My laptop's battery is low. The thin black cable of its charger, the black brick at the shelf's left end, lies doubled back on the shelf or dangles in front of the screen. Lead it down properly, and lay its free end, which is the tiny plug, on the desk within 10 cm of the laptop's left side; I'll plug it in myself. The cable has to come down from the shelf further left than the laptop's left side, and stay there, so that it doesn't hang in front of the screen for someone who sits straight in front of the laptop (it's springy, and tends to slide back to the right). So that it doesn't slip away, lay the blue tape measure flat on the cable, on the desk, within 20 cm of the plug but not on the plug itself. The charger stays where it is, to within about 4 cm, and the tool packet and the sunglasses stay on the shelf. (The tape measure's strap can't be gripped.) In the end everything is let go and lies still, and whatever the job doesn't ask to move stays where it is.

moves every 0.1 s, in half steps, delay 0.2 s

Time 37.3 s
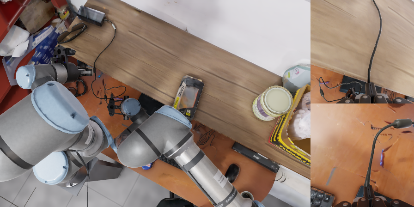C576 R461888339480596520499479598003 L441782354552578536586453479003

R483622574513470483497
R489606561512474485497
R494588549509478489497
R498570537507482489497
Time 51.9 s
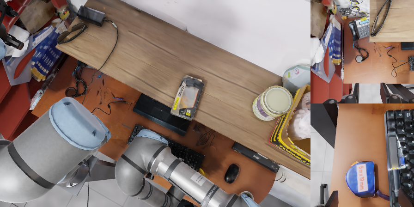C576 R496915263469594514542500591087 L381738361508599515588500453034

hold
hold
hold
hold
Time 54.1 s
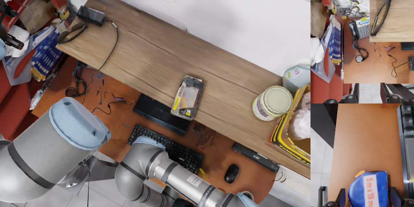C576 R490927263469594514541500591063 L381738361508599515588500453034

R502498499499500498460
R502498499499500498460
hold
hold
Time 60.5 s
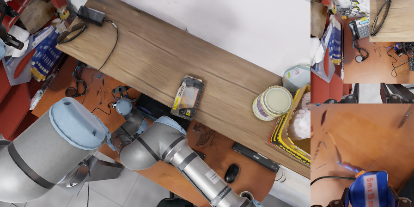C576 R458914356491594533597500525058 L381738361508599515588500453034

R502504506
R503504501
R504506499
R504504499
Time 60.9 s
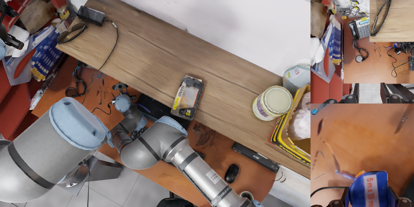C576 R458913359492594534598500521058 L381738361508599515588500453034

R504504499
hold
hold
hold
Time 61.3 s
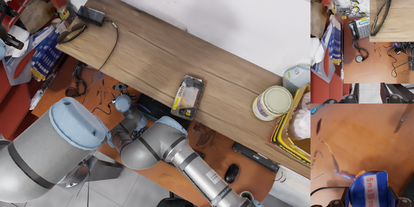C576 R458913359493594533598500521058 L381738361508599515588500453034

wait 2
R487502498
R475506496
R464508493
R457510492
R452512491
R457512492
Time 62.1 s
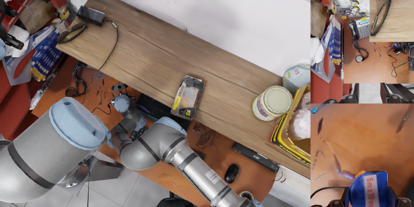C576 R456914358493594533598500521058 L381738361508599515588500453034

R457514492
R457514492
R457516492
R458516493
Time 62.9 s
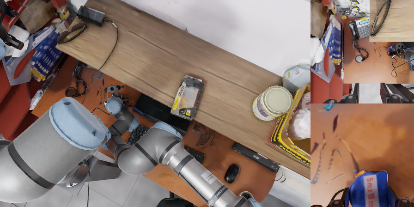C576 R446918357493594533598500521058 L381738361508599515588500453034

R480518496
R484520497
R489520498
R490520497
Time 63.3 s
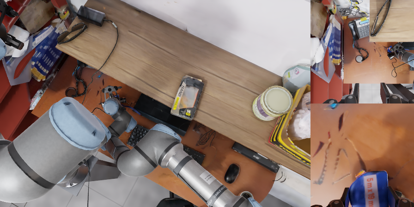C576 R443919356493594533598500521058 L381738361508599515588500453034

R490518497
R491516499
R493514498
R493514498
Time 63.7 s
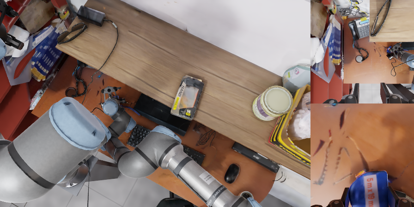C576 R442922356493594533598500521058 L381738361508599515588500453034

R493512498
R493510498
R495510498
R495508498
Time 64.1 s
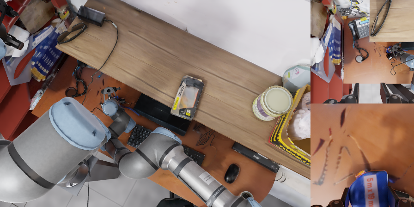C576 R441923356493594533598500521058 L381738361508599515588500453034

R496508499
R496508499
R496508499
R496508499
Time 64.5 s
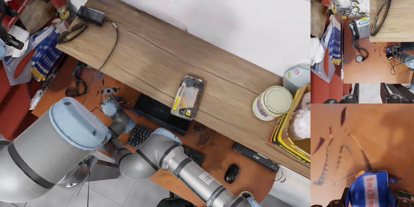C576 R441924356493594533598500521058 L381738361508599515588500453034

R495508498
R495508498
R495508498
R496508499
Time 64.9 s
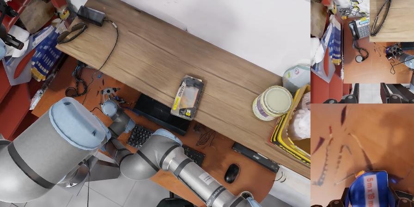C576 R441925356493594533598500521058 L381738361508599515588500453034

R496506499
R496504499
R497502499
hold
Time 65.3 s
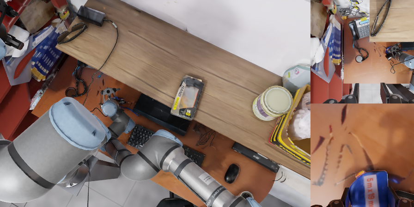C576 R440926356493594533598500521058 L381738361508599515588500453034

hold
hold
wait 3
R500500500499500498520
R500500500499500498520
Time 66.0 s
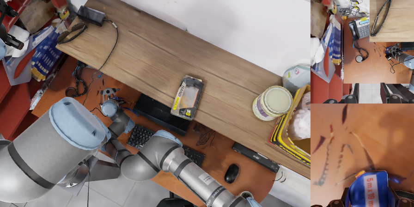C576 R440927356493594533598500521058 L381738361508599515588500453034

R500500500499500498520
R500500500500500500520
R500500500500500500520
R500500500500500500507
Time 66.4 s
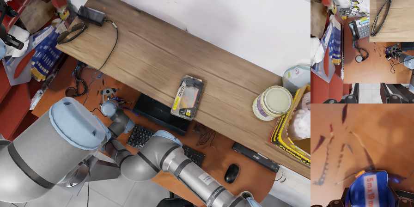C576 R440927355493594533598500521064 L381738361508599515588500453034

hold
hold
hold
hold
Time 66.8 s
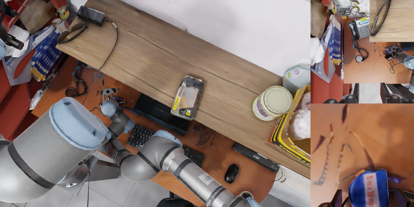C576 R440927355493594533598499521078 L381738361508599515588500453034

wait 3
R503488501
R504476501
R507464502
R504452505
R506448504
R506446504
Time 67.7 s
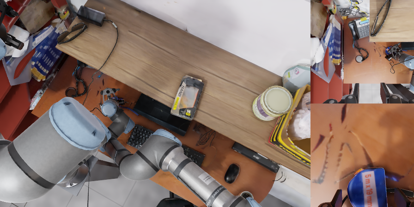C576 R441925355494594533598499521078 L381738361508599515588500453034

R504454505
R501464504
R501476504
R499484504
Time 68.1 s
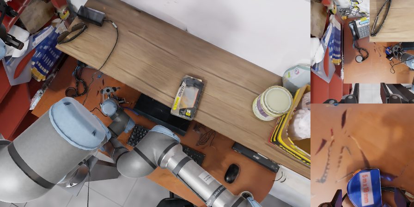C576 R442920355494594533598499521078 L381738361508599515588500453034

R499490504
R499492504
R497494503
R497494503
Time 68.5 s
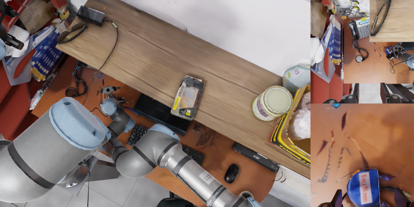C576 R442918355494594533598499521078 L381738361508599515588500453034

R499496503
hold
hold
hold
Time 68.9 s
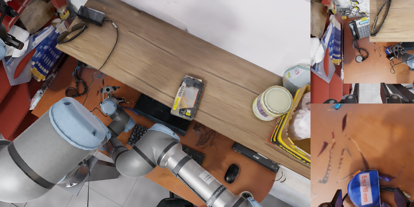C576 R442917356493594533598499521078 L381738361508599515588500453034

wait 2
R504496499
R519486500498496501500
R539468497497490499500
R564446495496484499500
R587424489495478498500
R605406481493476498500
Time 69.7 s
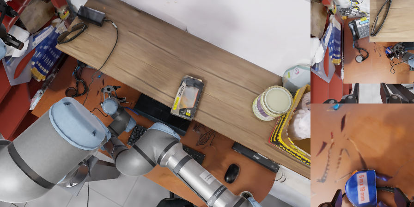C576 R444916356493594533597500522078 L381738361508599515588500453034

R617396472493474498500
R619394463493474498500
R607402461496476499500
R586422466497482499500
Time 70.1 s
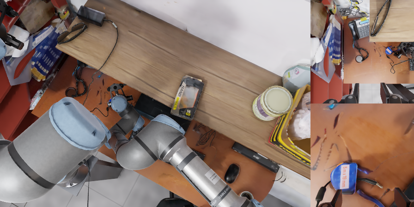C576 R455906354491595529595499532078 L381738361508599515588500453034

R557446476498488501500
R535468484500492500500
R518482492
R509492495
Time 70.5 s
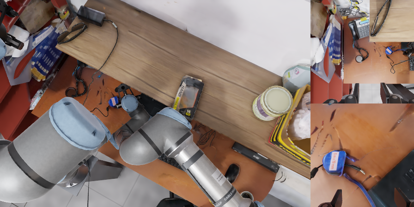C576 R466896350489596527592500539078 L381738361508599515588500453034

R504496499
hold
hold
hold
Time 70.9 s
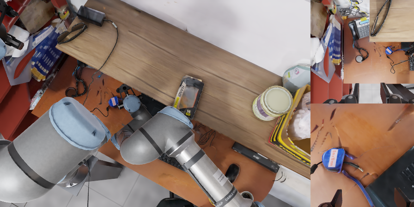C576 R468894349488596527591500541078 L381738361508599515588500453034

hold
hold
hold
hold
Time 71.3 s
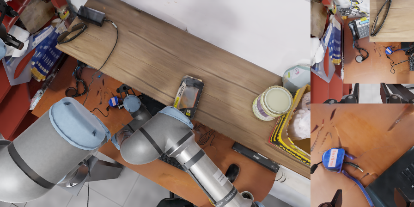C576 R468894349488596527591500541078 L381738361508599515588500453034

hold
hold
hold
hold
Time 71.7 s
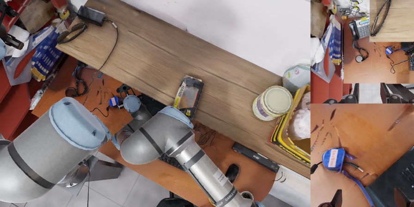C576 R468894349488596527591500541078 L381738361508599515588500453034

hold
hold
hold
hold
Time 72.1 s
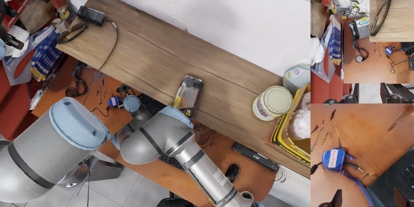C576 R468894349488596527591500541078 L381738361508599515588500453034

done
